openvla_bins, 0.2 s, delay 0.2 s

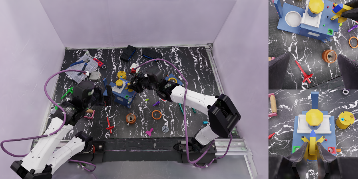R -22 -26 901, -83 -16 54, 44 -78 45, 15. L -145 33 827, 35 -35 87, 94 7 -34, 86. Camera 962, -1 -50 -87

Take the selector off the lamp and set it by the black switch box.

128 128 128 128 128 128 0 128 128 128 128 128 128 255
